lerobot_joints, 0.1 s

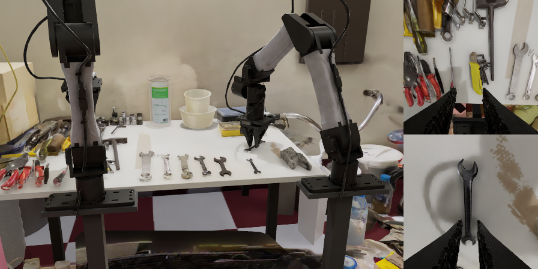R joints 23 116 77 -50 0 66, 335 -168 18, 0 0 -100, -69 -73 0, 24. L joints 9 78 68 -68 2 9, 261 346 166, 20 0 -98, -1 -100 0, 40. Camera -845 166 456, 94 -13 -32, -14 -99 0
{"right_j1.pos": 22.8, "right_j2.pos": 115.7, "right_j3.pos": 76.7, "right_j4.pos": -50.4, "right_j5.pos": -0.1, "right_j6.pos": 65.7, "right_grip.pos": 25, "left_j1.pos": 9.0, "left_j2.pos": 77.9, "left_j3.pos": 67.7, "left_j4.pos": -68.4, "left_j5.pos": 2.1, "left_j6.pos": 8.7, "left_grip.pos": 42}

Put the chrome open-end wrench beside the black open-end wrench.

{"right_j1.pos": 22.9, "right_j2.pos": 117.0, "right_j3.pos": 77.3, "right_j4.pos": -50.3, "right_j5.pos": -0.1, "right_j6.pos": 65.8, "right_grip.pos": 25, "left_j1.pos": 9.0, "left_j2.pos": 77.9, "left_j3.pos": 67.7, "left_j4.pos": -68.4, "left_j5.pos": 2.1, "left_j6.pos": 8.7, "left_grip.pos": 43}
